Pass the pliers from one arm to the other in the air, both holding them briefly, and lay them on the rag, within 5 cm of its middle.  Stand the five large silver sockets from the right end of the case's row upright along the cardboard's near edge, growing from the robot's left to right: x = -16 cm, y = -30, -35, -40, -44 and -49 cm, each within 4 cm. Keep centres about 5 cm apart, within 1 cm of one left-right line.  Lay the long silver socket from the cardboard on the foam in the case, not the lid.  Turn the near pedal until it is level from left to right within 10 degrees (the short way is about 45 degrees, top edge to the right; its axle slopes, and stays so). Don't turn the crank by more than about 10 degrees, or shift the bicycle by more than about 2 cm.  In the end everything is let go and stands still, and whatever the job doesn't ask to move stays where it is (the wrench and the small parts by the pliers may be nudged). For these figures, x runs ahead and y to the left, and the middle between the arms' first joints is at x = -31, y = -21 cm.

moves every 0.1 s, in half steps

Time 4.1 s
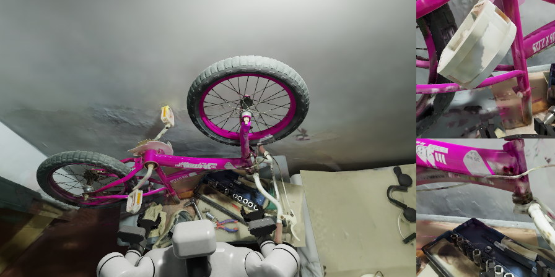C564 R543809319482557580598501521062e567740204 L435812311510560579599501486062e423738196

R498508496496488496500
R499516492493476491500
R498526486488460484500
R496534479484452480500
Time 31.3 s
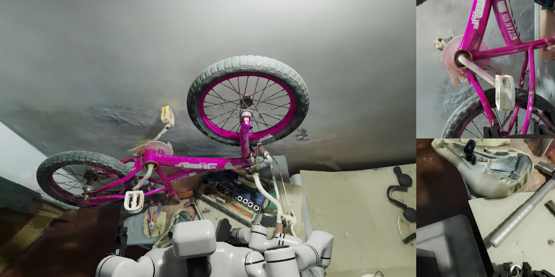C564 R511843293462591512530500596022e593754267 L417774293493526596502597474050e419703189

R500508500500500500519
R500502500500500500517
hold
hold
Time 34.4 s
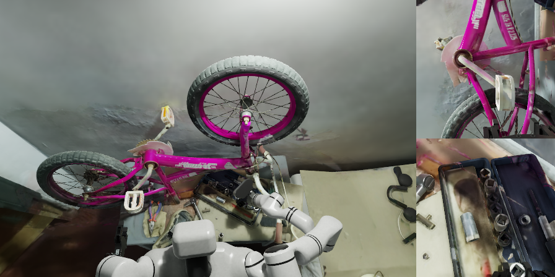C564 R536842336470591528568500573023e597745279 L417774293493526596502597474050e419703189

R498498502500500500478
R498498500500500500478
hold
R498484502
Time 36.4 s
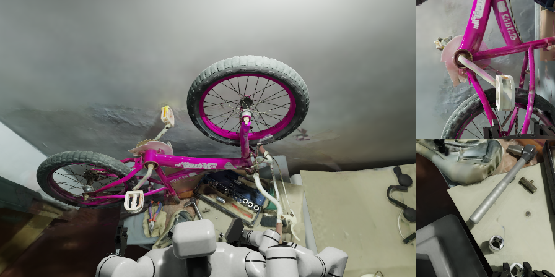C564 R523843294464591519546500589023e598749254 L417774293493526596502597474050e419703189

R500508498500500500518
R498502500500500500516
hold
hold
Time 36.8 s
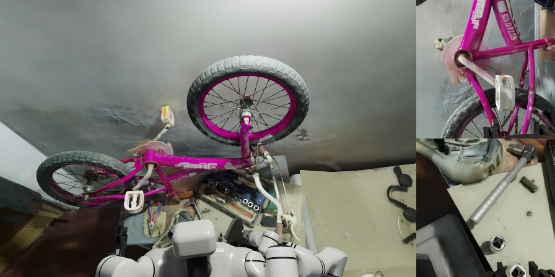C564 R523844293464591518545500589040e598749254 L417774293493526596502597474050e419703189

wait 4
R500476500
R500452500
R514446522502508502500
R531456542502516502500
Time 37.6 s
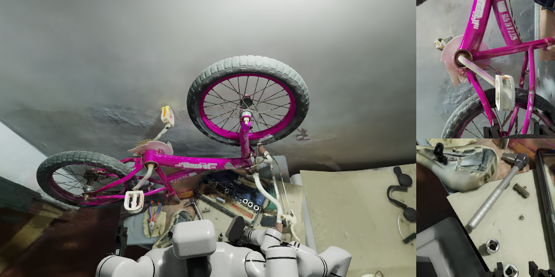C564 R525836296464591520549500587040e600747254 L417774293493526596502597474050e419703189

R557478569504528502500
R567494586504536502500e513480495
R573506587502536502500
R564504578502534504500
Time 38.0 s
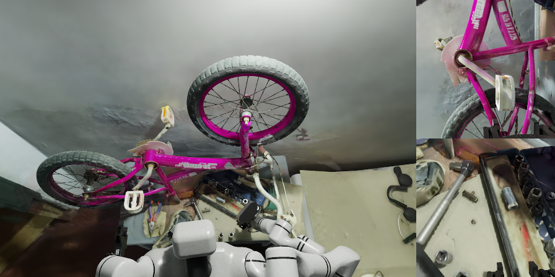C564 R537834312468590530569500573040e603743254 L417774293493526596502597474050e419703189

R549502562504526502500
R533500546502518500500
R514500522500510502500
R503498510
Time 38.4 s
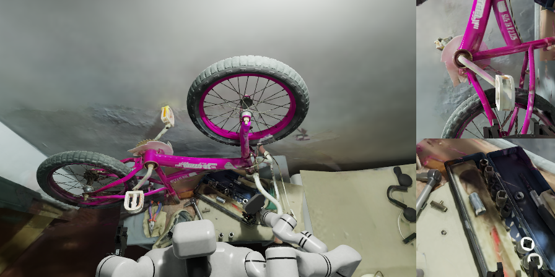C564 R543835320471589534576500565040e603742255 L417774293493526596502597474050e419703189

hold
hold
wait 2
R497502530
R493506558
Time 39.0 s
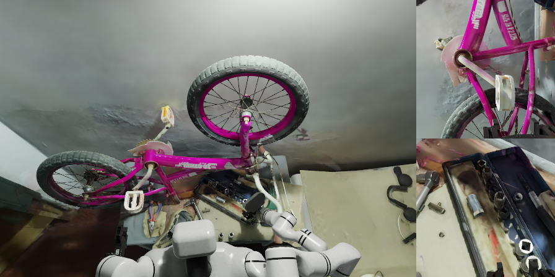C564 R543835323471589534577501564040e603743258 L417774293493526596502597474050e419703189

R490514567
R489522557
R492530531
R493534511
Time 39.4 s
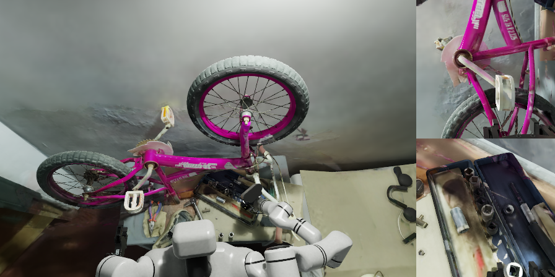C564 R543840332471589535577500564040e600745267 L417774293493526596502597474050e419703189

R494522497500500500460
R496504500500500500460
R496498500500500500473
R498500500500500500477
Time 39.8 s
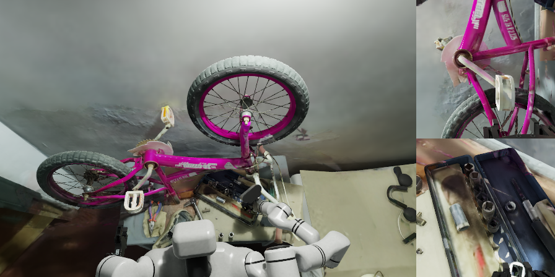C564 R542842332471589535577500564024e599747267 L417774293493526596502597474050e419703189

R498500502500500500477
R498498500500500500477
hold
hold
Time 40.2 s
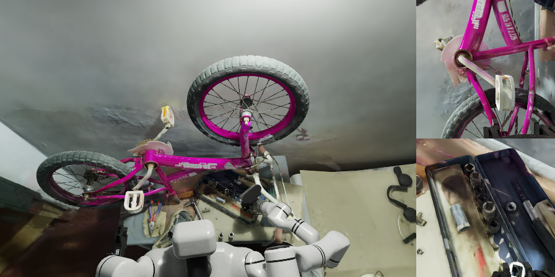C564 R542842332471589535576500564024e599747267 L417774293493526596502597474050e419703189

R500484500
R500468500
R491454487
R483448470
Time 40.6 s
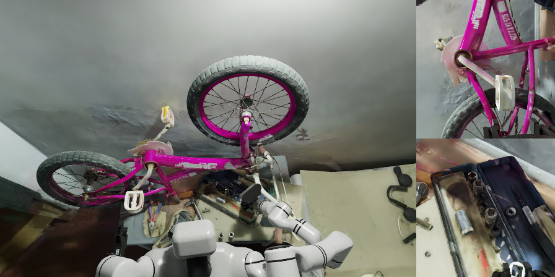C564 R540835331471589535577500564024e601744265 L417774293493526596502597474050e419703189

R479466423500488500490
R483488385500480500490
R488504362498478500490
R489502366500478500490
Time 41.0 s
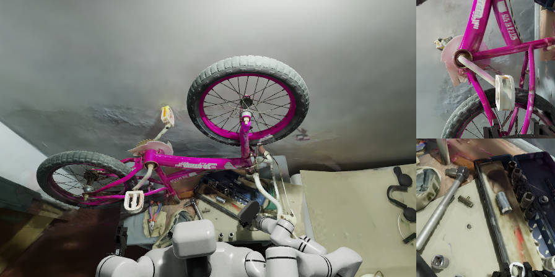C564 R536832312467589532568499573024e604742253 L417774293493526596502597474050e419703189

R492512390498484500490
R495520417498488500490
R497532455500494500490
R503544476
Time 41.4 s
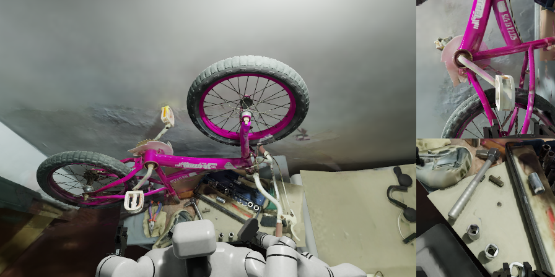C564 R535837295464589528561500579024e603739242 L417774293493526596502597474050e419703189

R501544492
R498542496
R498524500500498500517
R498508502500498500517
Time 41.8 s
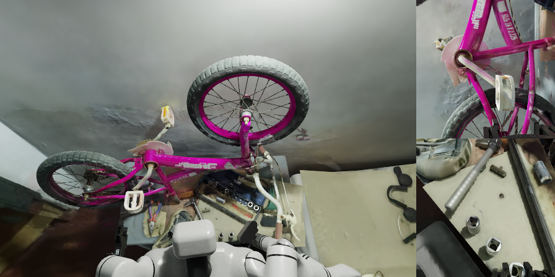C564 R535843294464589528561500580030e601743241 L417774293493526596502597474050e419703189

R498502502500500500515e491508489
Re491506487
R500502496
R502502496
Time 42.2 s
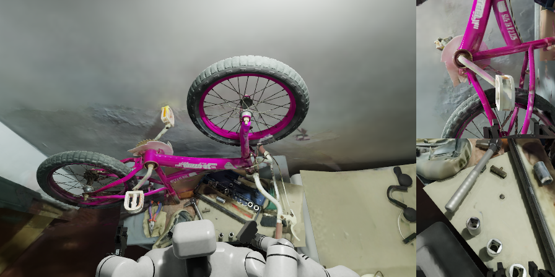C564 R535844294464589527561500579039e600743240 L417774293493526596502597474050e419703189

hold
hold
hold
hold
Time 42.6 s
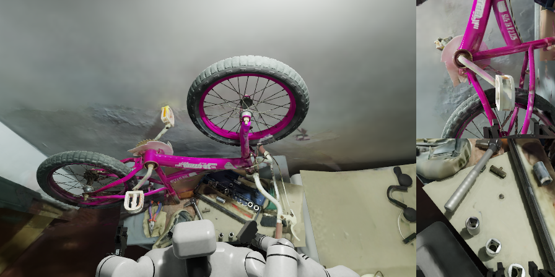C564 R535844294464589528561500580039e600743240 L417774293493526596502597474050e419703189

hold
R500472498
R500444500
R518446532502512500500
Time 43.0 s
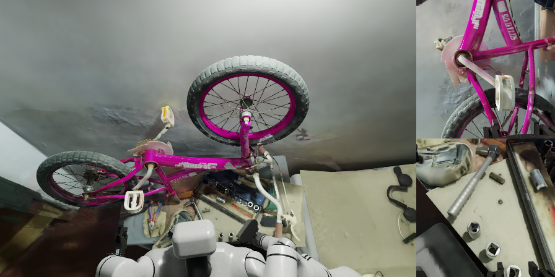C564 R535837295464589528562500578039e602741240 L417774293493526596502597474050e419703189

R541466561502526500500
R555486585502536500500
R556496595502540502500
R545502578502532502500
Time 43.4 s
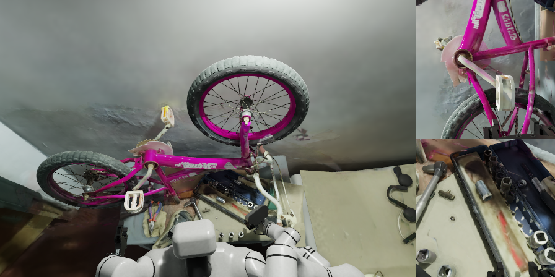C564 R545834310472589537579500562039e602741242 L417774293493526596502597474050e419703189

R530502558502524502500
R513502530500512500500
R501500510
R496498502
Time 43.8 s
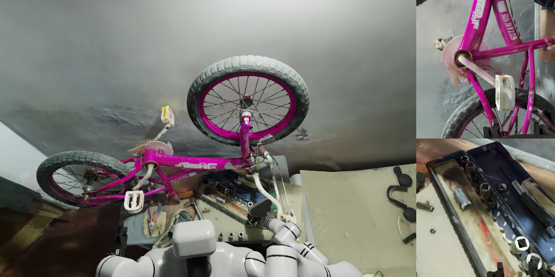C564 R550835317476589539585500553039e601744244 L417774293493526596502597474050e419703189

hold
R496498502
R498498502
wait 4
R495502528
R492506555
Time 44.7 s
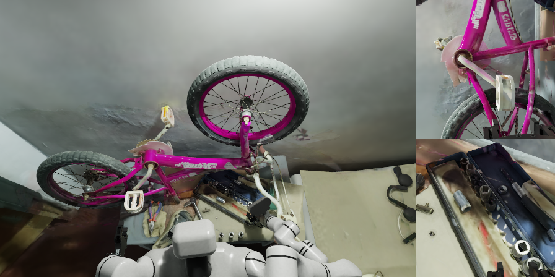C564 R549835320475588539584500553039e601745247 L417774293493526596502597474050e419703189

R493516564
R492526553
R495534528
R497536510
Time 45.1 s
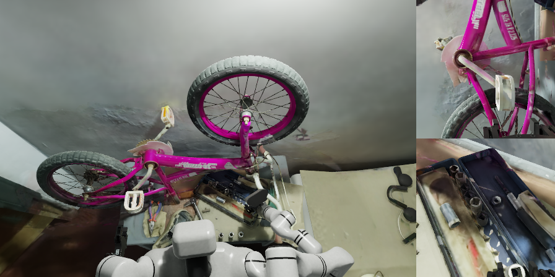C564 R547839329475588540584500554039e599748255 L417774293493526596502597474050e419703189

R500524498500500500461
R500506502500500500461
R500500502500500500473
R502500500500500500477
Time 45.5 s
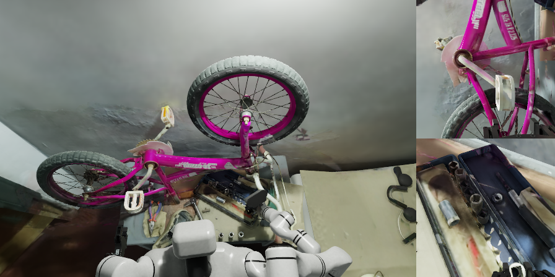C564 R547842329475588540584500554024e598749255 L417774293493526596502597474050e419703189

R502500500500500500477
R502500500500500500477
R502486498
R502470500
R493456489
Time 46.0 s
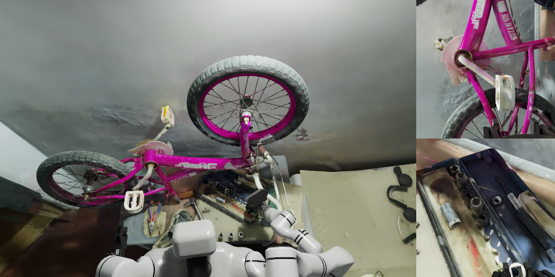C564 R547838328475588540584500554024e600747254 L417774293493526596502597474050e419703189

R485450476
R488464432500490500490
R496482397500478500490
R509500372498474500490
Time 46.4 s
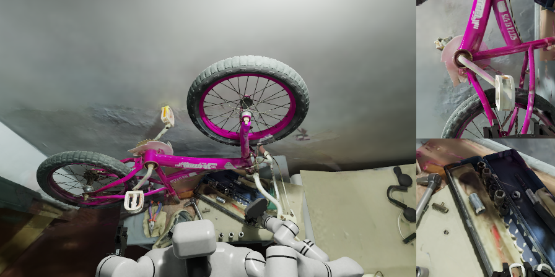C564 R544832314470588537578500563024e603741246 L417774293493526596502597474050e419703189

R514500377498472500490
R515512401498478498490
R514522431500484498490
R508536463500492500490
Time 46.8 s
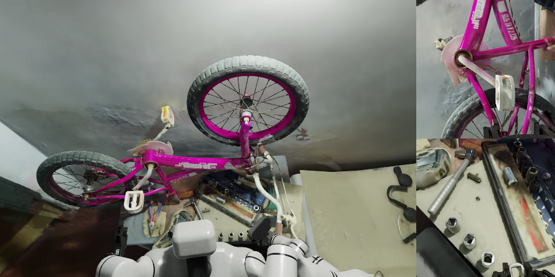C564 R546834297465588533568499574024e606731237 L417774293493526596502597474050e419703189

R506544483
R500542498
R496536504
R498520504500500500517
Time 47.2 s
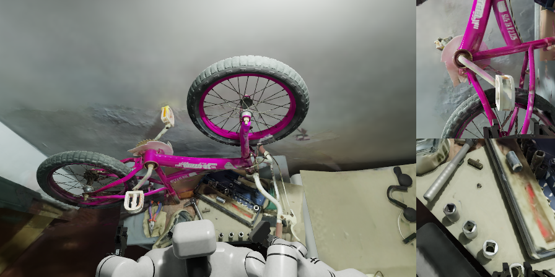C564 R547843295466588532567500574024e604735238 L417774293493526596502597474050e419703189

R496506502500500500517
R498502502500500500515
hold
hold
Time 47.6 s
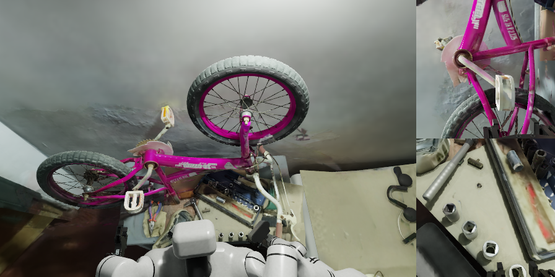C564 R547843295466588532567500574040e604735238 L417774293493526596502597474050e419703189

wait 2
R500472500
R500446500
R508448517498516500500
R523468531494532495500
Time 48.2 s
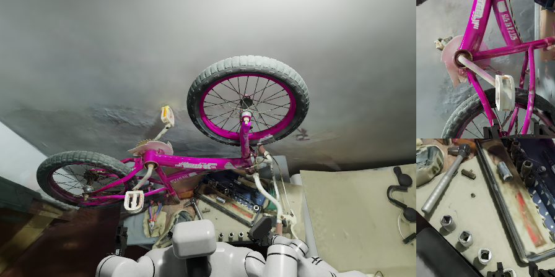C564 R547836297467589533571500571040e605732236 L417774293493526596502597474050e419703189

R525486547493546495500
R522498555490554497500
R520502557490552497500
R515500558492548497500
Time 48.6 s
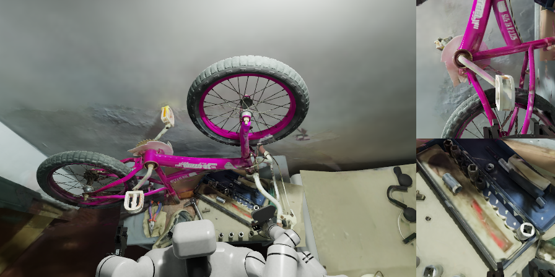C564 R554835307484592535592501540040e597745235 L417774293493526596502597474050e419703189

R509498545496536498500
R504500535496524498500
R502502516498512498500
R499498508
